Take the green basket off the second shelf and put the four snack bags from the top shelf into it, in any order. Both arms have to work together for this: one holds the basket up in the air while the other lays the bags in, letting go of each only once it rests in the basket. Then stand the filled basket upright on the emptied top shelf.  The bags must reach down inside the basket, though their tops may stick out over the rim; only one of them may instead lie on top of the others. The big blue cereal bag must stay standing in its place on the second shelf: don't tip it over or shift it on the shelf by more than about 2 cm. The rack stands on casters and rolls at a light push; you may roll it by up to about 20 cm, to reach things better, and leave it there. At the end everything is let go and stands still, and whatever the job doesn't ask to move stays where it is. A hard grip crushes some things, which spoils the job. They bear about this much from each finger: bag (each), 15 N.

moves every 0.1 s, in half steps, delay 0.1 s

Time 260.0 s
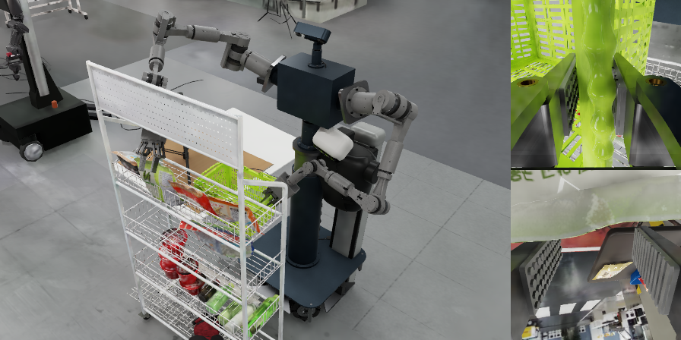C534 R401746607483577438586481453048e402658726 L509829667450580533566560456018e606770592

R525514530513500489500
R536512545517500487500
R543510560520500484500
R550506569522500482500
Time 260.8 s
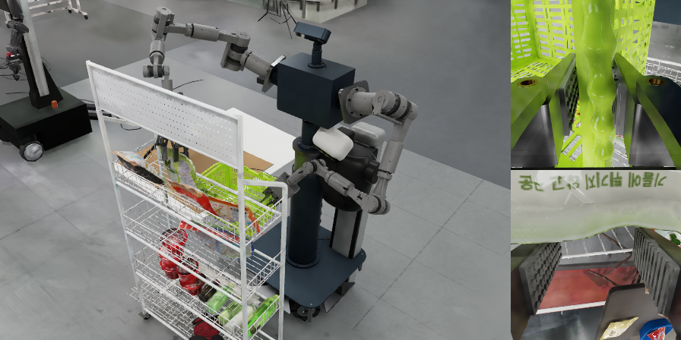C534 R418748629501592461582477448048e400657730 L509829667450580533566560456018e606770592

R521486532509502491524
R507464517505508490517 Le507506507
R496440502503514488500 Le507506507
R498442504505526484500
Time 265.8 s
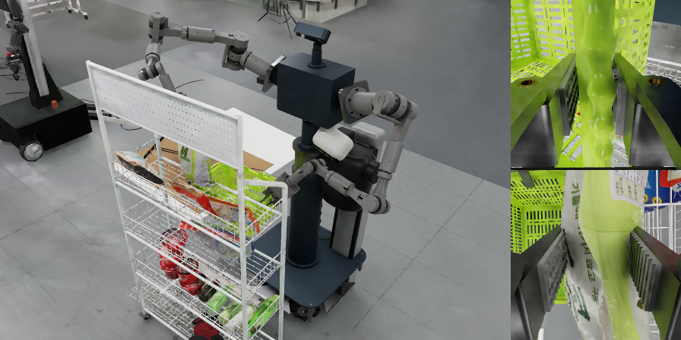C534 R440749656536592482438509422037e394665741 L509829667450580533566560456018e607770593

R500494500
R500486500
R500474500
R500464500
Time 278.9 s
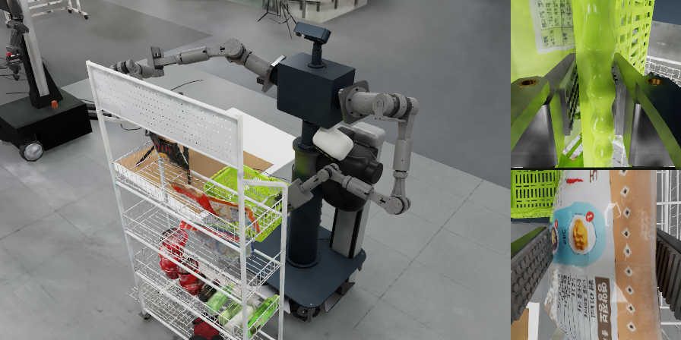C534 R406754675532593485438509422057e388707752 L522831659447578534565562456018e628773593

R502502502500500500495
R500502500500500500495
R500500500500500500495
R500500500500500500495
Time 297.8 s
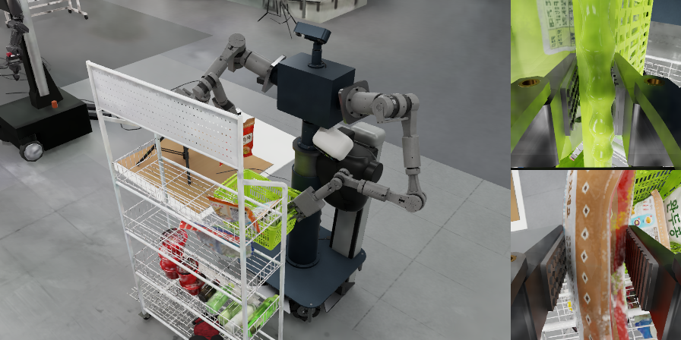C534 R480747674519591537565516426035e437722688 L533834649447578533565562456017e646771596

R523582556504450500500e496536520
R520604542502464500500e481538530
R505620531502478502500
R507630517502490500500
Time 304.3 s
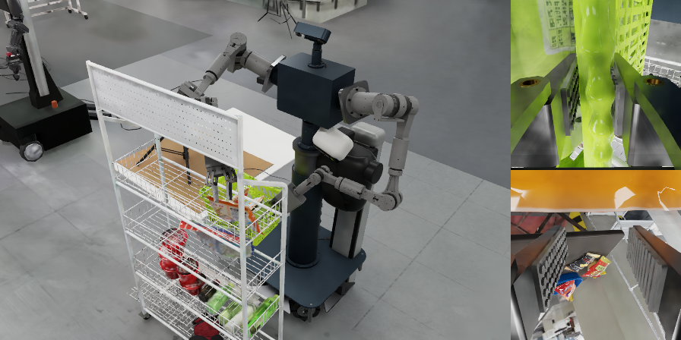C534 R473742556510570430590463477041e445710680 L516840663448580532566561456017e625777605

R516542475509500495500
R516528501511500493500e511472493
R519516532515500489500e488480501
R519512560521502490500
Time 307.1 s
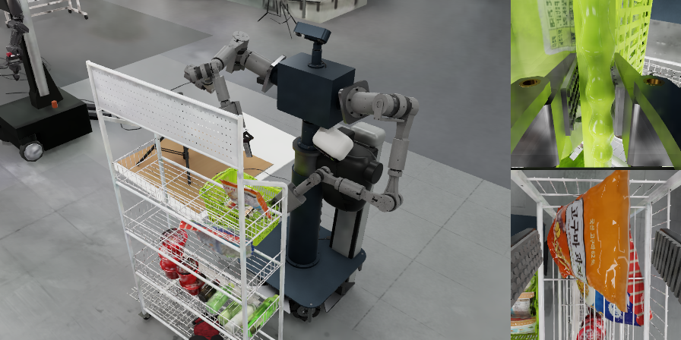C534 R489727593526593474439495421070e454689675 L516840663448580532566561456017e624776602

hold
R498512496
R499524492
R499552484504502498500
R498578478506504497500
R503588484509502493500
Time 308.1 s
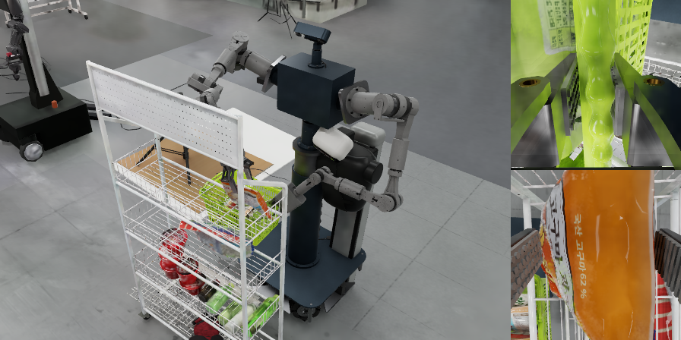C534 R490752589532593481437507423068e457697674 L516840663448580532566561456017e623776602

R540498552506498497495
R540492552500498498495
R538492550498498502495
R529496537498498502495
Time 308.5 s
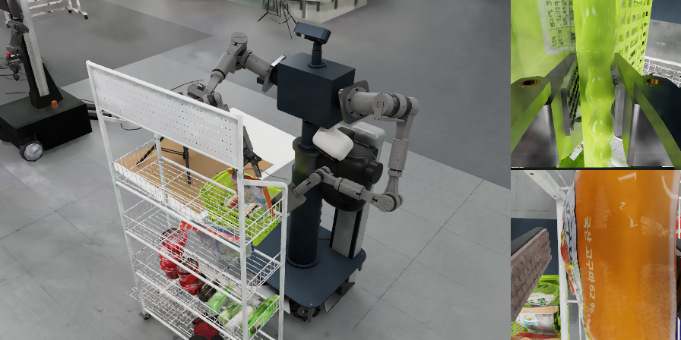C534 R499751599535592484438510422061e456706676 L516840663448580532566561456017e623776602

R520496524498498500495
R509498513498500500495e488504505
R502500502498500500495e488496503
R496502500500500502495
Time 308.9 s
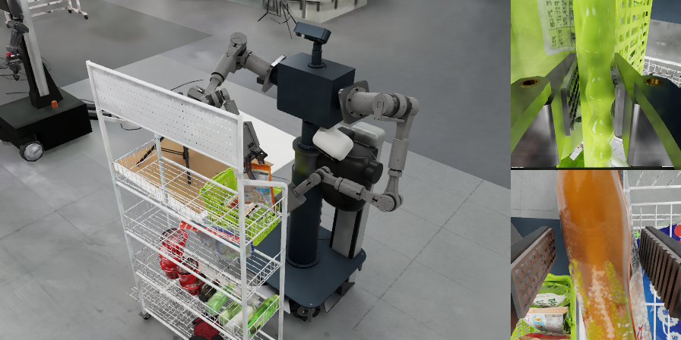C534 R503751604535592484439510421054e455711677 L516840663448580532566561456017e623776602

R500500500500500500495
R500500500500500500495
R500500500500500500495
R500500500500500500495
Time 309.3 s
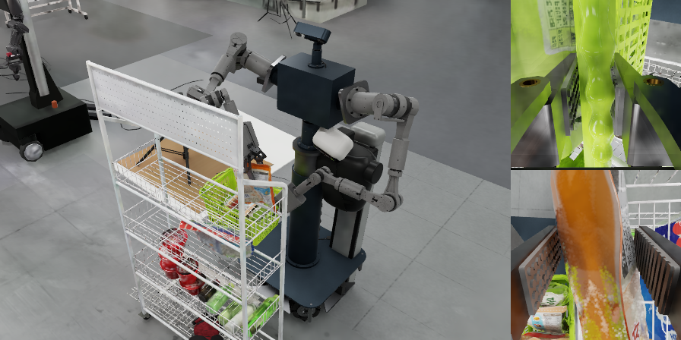C534 R503751604535592484439510422047e454711677 L516840663448580532566561456017e623776602

R500500500500500500495
R500500500500500500495
R500500500500500500495
R500500500500500500495
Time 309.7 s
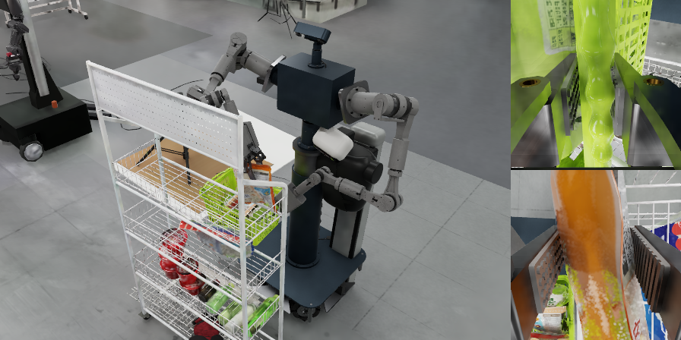C534 R503751604535592484439509422042e454711677 L516840663448580532566561456017e623776602

R500500500500500500495
R500500500500500500495
R500494500500500500509
R500488500
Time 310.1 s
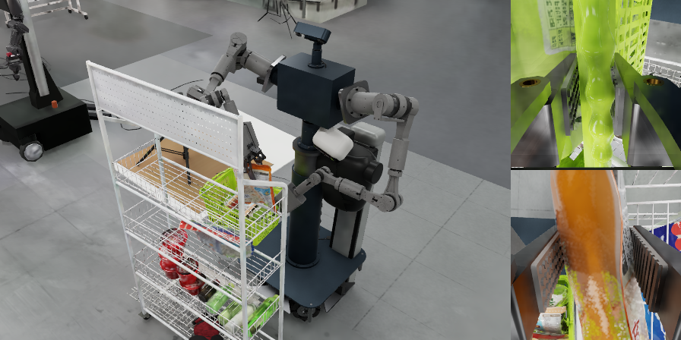C534 R503751604535592484439509422041e454711677 L516840663448580532566561456017e623776602

R500474500
R500464500
R500470498
R500480498e492474499
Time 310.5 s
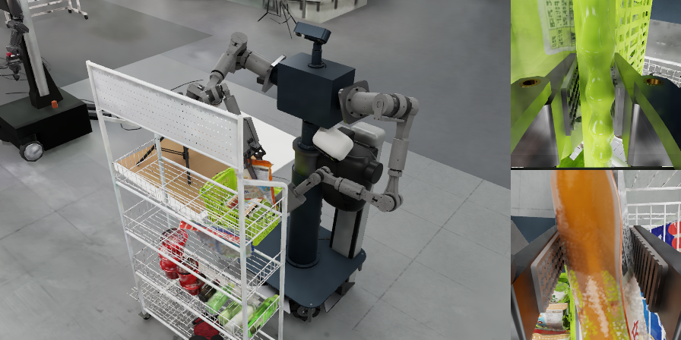C534 R503746604534593484439509421041e454707676 L516840663448580532566561456017e623776602

R500490500e490482501
R496498500
hold
hold
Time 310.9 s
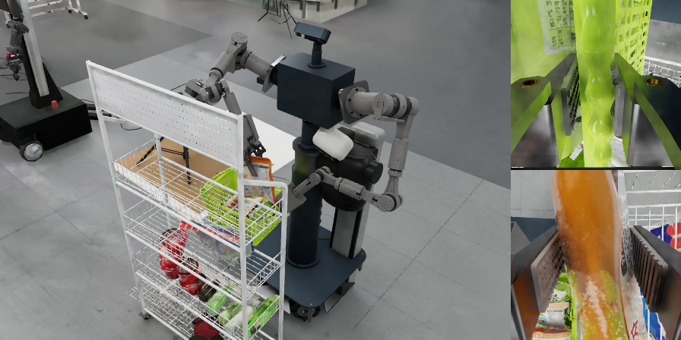C534 R503744604535592484439509422041e453705676 L516840663448580532566561456017e623776602

R493500507500496500500
R487500515500494500500
R471500534500486500500
R457500550500480500500
R440500567502474500500
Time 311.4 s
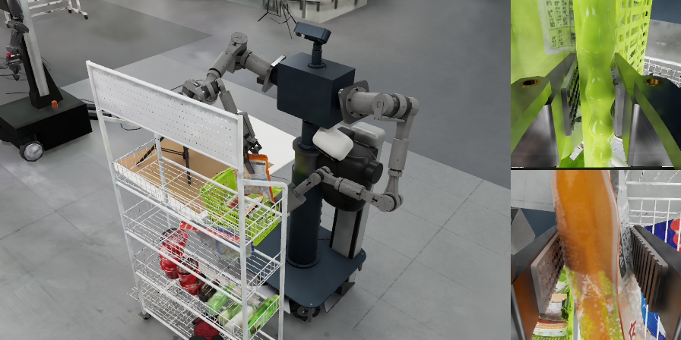C534 R500743608536592486444509418041e450706677 L516840663448580532566561456017e623776602

R430502582502466500500
R428502592504462500500
R429502598506458501500
R437500601510456501500
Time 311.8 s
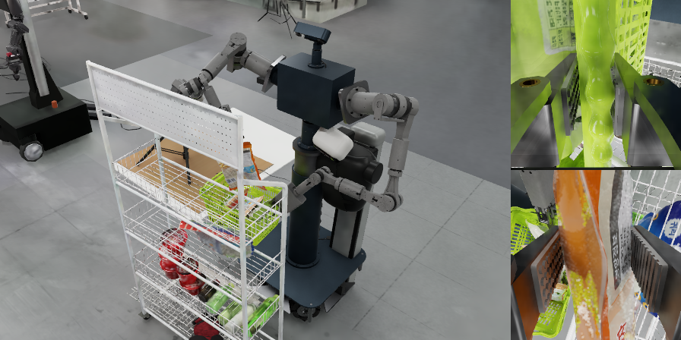C534 R484743629538593500472512405041e436710684 L516840663448580532566561456017e623776602

R445500603512454501500
R458498605518452504500e489504507
R468500608523448508500e506500497
R497498604527446510500
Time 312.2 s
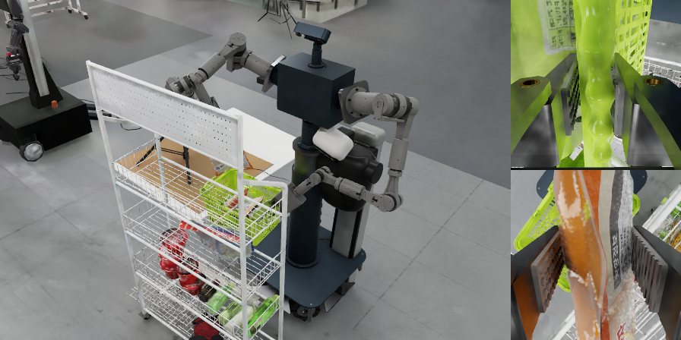C534 R473743653531592525508524403041e431710687 L516840663448580532566561456017e623776602

R513496600533446513500
R528508591535446513500
R536522588537446515500
R533550575533454515500e553528487
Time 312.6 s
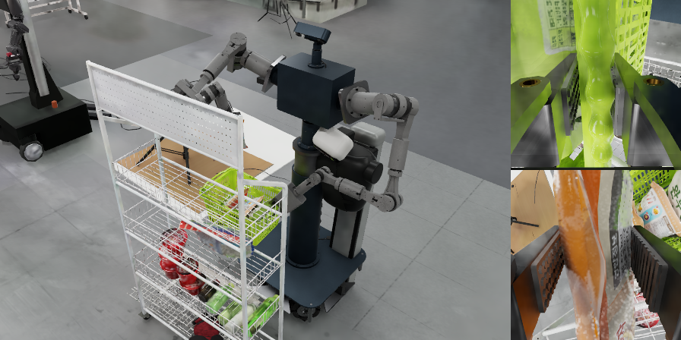C534 R476744675505583556542549423041e440712683 L516840663448580532566561456017e623776602

R531574561525464512500e536534497
R518598546517474508500
R513620531512484505500
R506628519508492503500
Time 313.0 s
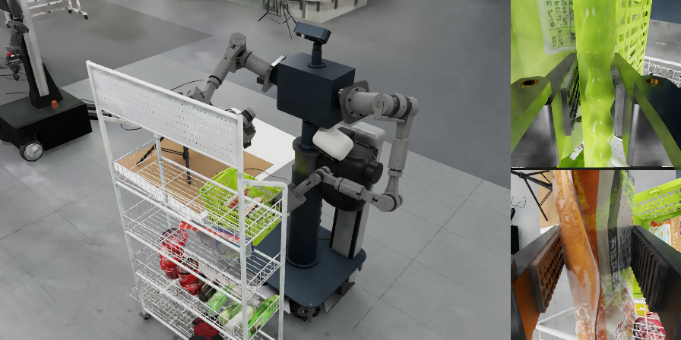C534 R482762686484572567554563445041e449721682 L516840663448580532566561456017e623776602

R503630508e502542518
R499626508e504540518
R495620508
R497598508
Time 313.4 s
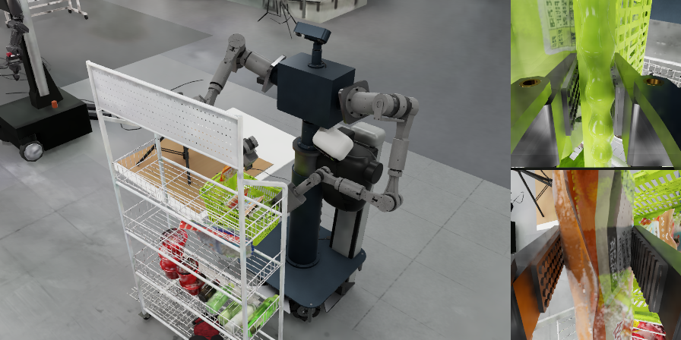C534 R482790688482571568555565447041e450730686 L516840663448580532566561456017e623776602

R497576508
R497566508
R495562508
R495560508
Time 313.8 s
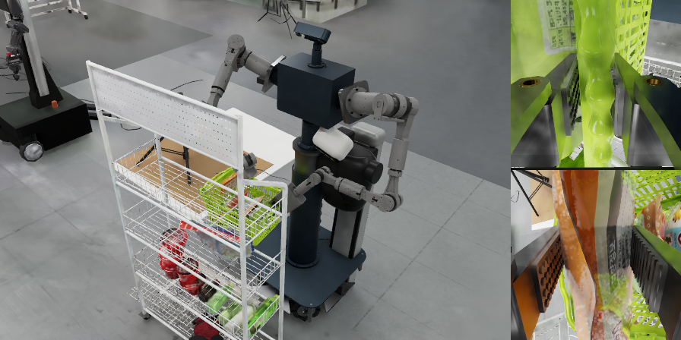C534 R481807689482570569555565448041e453736689 L516840663448580532566561456017e623776602

R493558509
R495544508
R495530506
R498514504
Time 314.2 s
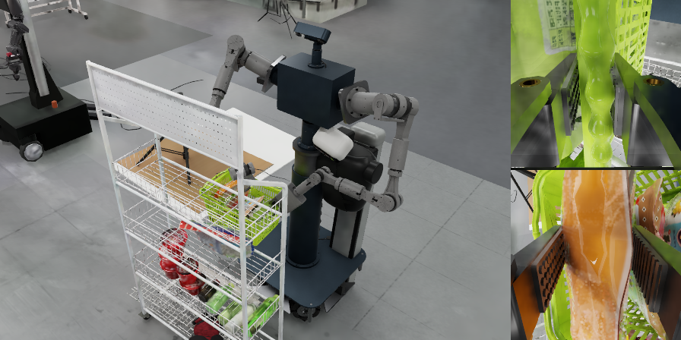C534 R480818691482570569555565448041e455740690 L516840663448580532566560456017e623776602

hold
hold
hold
R500500500500500500521
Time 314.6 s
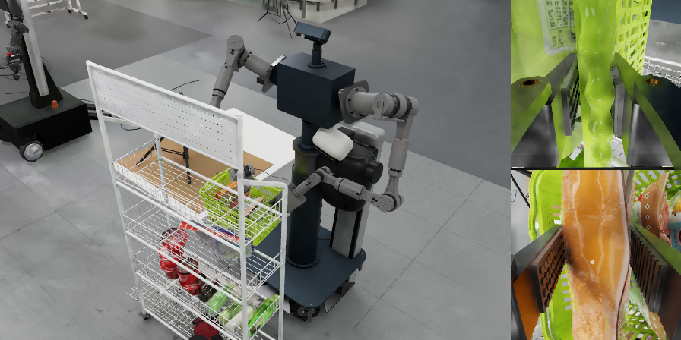C534 R480819691482570569555565448041e455740690 L516840663448580532566560456017e623776602

R500500500500500500521
R500500500500500500516
hold
hold
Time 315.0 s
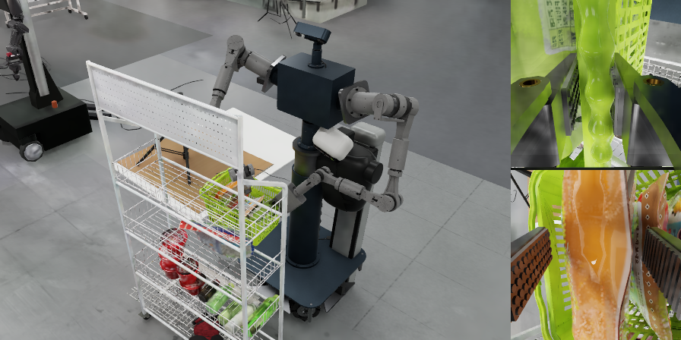C534 R480819691482570569555565448060e455740690 L516840663448580532566560456017e623776602

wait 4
R503492490
R506482482
R505458468496500498500
R504438456494500495500
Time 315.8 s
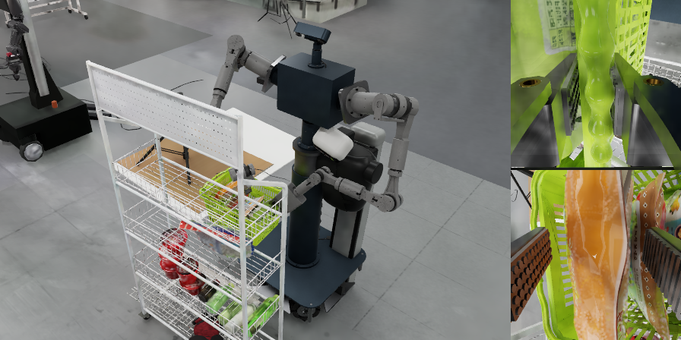C534 R480817689482570569555565448060e455738689 L516840663448580532566560456017e623776602

R488426459489500493500
R475420468485498489500
R456412478481498484500 L496492502
R445404487478500482500 L492484503500502500490
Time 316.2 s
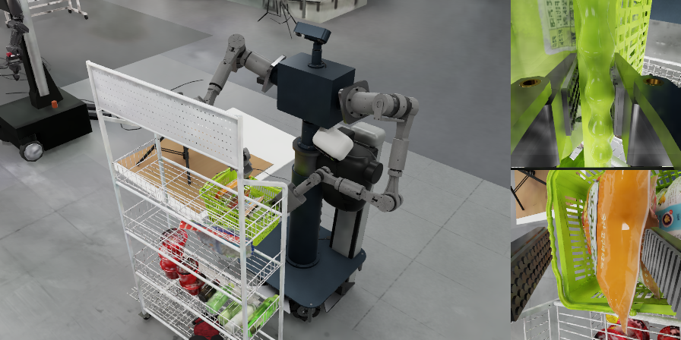C534 R478800681487577562561556443060e446731688 L516840663448580531566560456017e623776602

R432398494476498480500 L483464507500506500490
R424394499472498479500e393472557 L475446510500508502490
R419396507470500479500e397474569 L465424513500510502490
R421402511472498477500 L458408516498510500490
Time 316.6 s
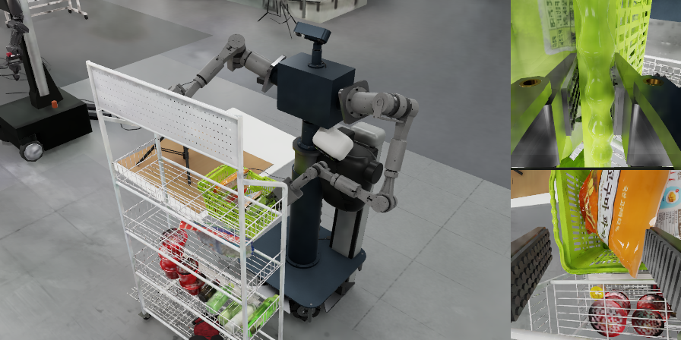C534 R466780680498588548568536436060e426724696 L513833664450580533565560453017e618775600

R414402514472500477500 L452394518498510502490
R412404520472502479500 L450384520500512502490e389452466
R405408526473504484500 L454380518498512502490e385440466
R403410531473504484500e433464600 L455378512496510502490
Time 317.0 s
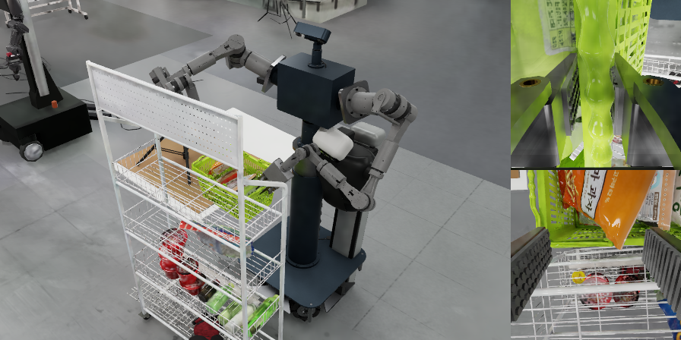C534 R446756684516595526573507432060e403713717 L503809668454581537561559447017e594767594

R400416539475506486500e442470607 L461376513498508502490
R398424545477510488500 L465374513498508504490
R391434554479512490500 L471374509500508502490e407412482
R388442564481514492500 L477372508e412400478
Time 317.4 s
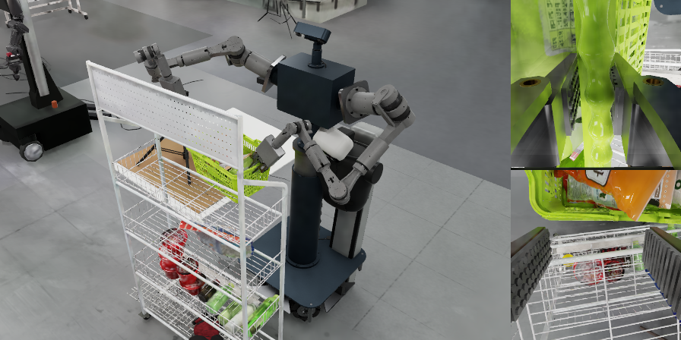C534 R424738693527596507570485430060e390705740 L496783671457581539558558443017e572752591

R391450573482516494500e480482617 L484372501496502502490
R393458579482516494500e490494608 L490372499
R402468584481516492500 L486380495
R408474590481516490500 L483388486498498500490e455396484
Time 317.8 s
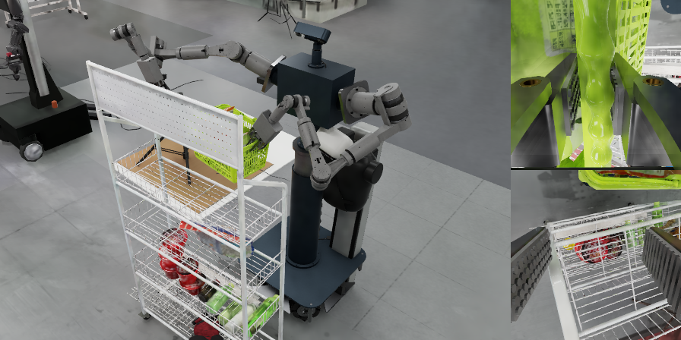C534 R404728706532594491563472428060e386701763 L494759672458582539557557441017e558734589

R428486582483514490500 L471414465e476410474
R448496570485512493500 L458436448498496502490
R466500547490506495500 L446466429500490500490
R481500528494504495500 L437486414500490502490
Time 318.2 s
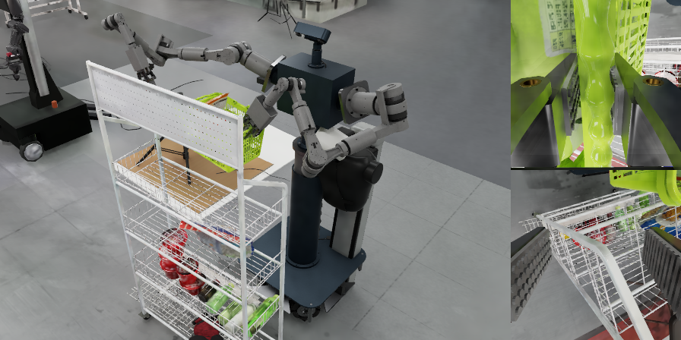C534 R387724724537589474554457428060e387704780 L487740664457582537559557442017e552716584

R493500513 L438498410500490500490
L436502408500490500490
Re503490516 L438502408500490500490
Re502488520 L438502410502490498490
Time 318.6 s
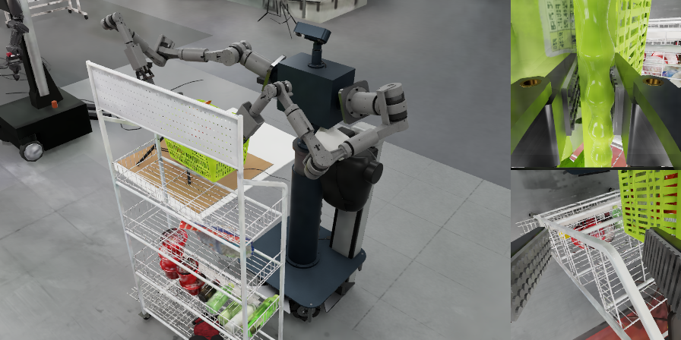C534 R386724727538588472552455428060e388705782 L473739645455582534562557446017e555714579

R498502504 L438502410502492500490
L438502412500492500490
L446504425500490500490
L456504436500492500490e491496507
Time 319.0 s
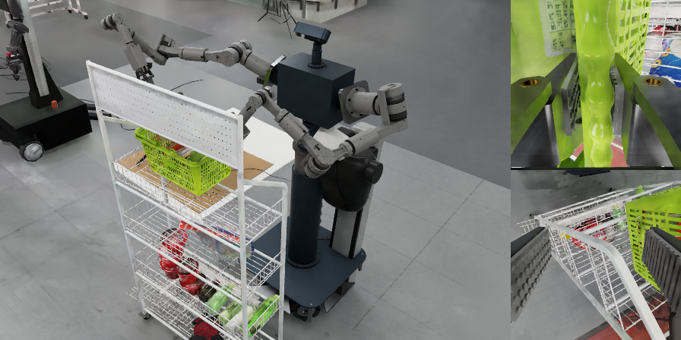C534 R385724727538588472552455427060e388704784 L460740625453582531566557451016e556712577

L472516457e493506509
L484526478
Re503490512 L491532489
Re503490514 L496536496500498498490
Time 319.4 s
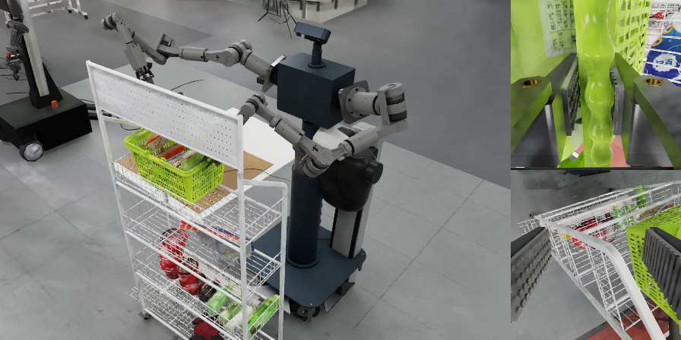C534 R385724727538588472552455428060e388704784 L454744617452582530567557452016e555713578

L500530498
L502524500
L500512500
hold
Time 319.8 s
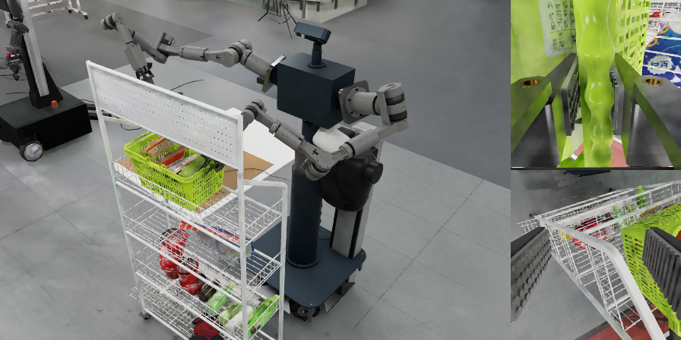C534 R385724727537588472552455427060e388703785 L454750616452583529567556452016e556716578

hold
hold
L500504500
L500510500
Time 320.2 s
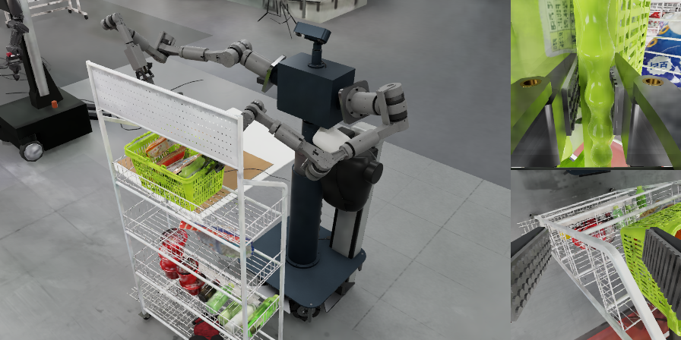C534 R385724727538588472552455427060e388703786 L454750616452583529567556452016e556716578

L500506500
hold
hold
hold
L500502498500498498527
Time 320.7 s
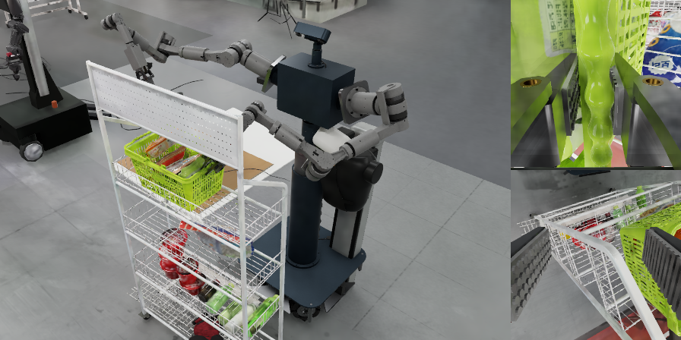C534 R385724727538588472552455427060e388703786 L453751616452582529567557452016e556717578

L500502498500498498527
L500500500500500500524
L500500500498502500507
hold
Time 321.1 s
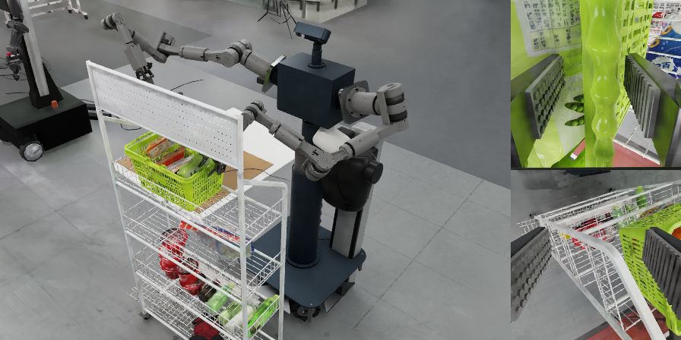C534 R385724727538588472552455427060e388703786 L453750617452582530567557453041e556716579

hold
hold
L506492497
L511482493
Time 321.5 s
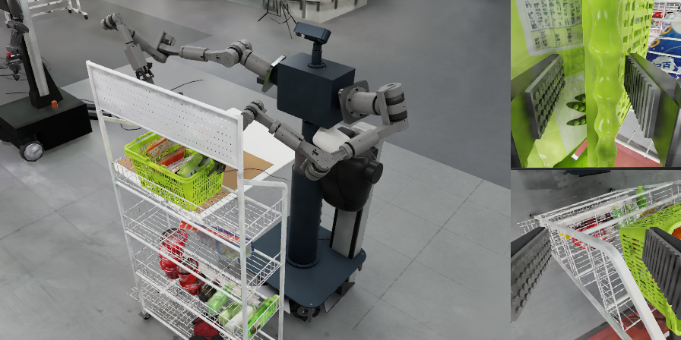C534 R385724727538588472552455427060e388703786 L454750617452583530567556452041e556716578

L521468490
L529456489
L533450491500500502519
L537448493500500502519
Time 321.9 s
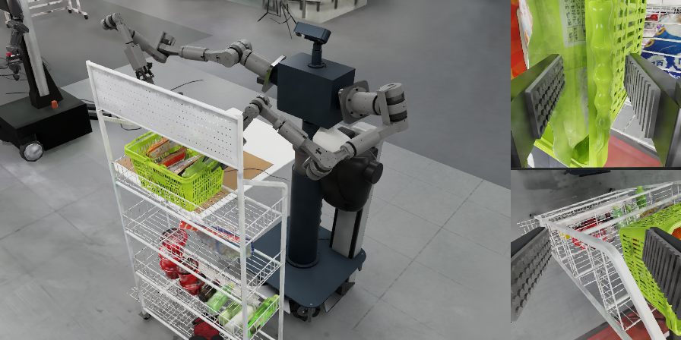C534 R385724727538588472552455427060e388703786 L458743615452582530567557452043e558713575

L544448498500500500515
L548446502500500500505
L532460503
L518476502e500498498
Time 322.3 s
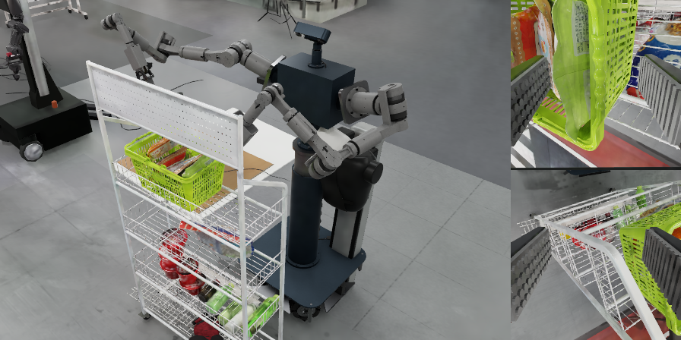C534 R385724727538588472552455427060e388703786 L468732616451582530567557452058e560710571

L510490503e498504504
L502496502
hold
hold
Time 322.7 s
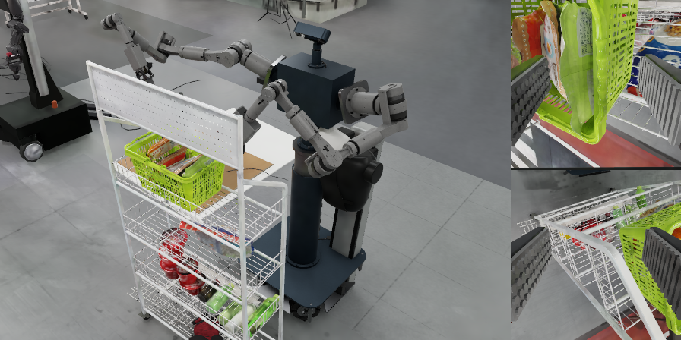C534 R385724727538588472552455427060e388703786 L470729616451582530567557452058e560709571

hold
hold
hold
hold
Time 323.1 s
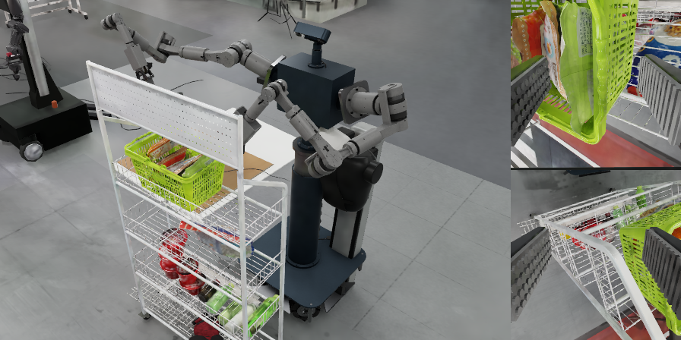C534 R385724727538588472552455427060e388703786 L470729616451582530567557452058e560709571

hold
hold
hold
hold
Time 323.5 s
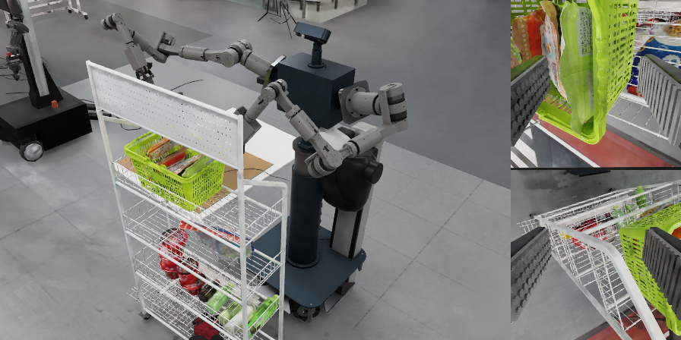C534 R385724727538588472552455427060e388703786 L470729616451582530567557452058e560709571

hold
hold
